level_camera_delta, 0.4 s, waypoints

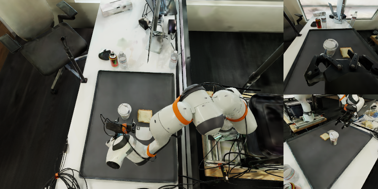R -107 1112 384, 10 50 86, 99 0 -12, 86. Camera 1272, -1 89 45, 100 1 0

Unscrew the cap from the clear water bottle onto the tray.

R616442614460512512463
